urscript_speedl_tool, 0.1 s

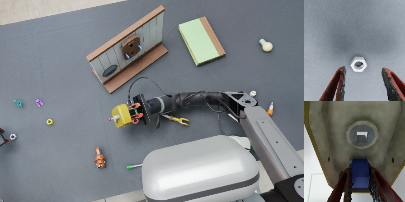R -84 796 173, -74 -56 -38, 33 19 -92, 18. L -595 982 122, -1 100 1, -59 -1 81, 41. Camera 1029, 0 96 27, 100 0 0

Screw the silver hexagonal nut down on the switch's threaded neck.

speedl(in_tool([0.000, 0.000, 0.000, 0.00, 0.00, 0.00]), a=5) # right
rq_move(255) # right
speedl(in_tool([-0.044, -0.014, 0.049, -0.01, -0.11, 0.26]), a=5) # left
rq_move(140) # left
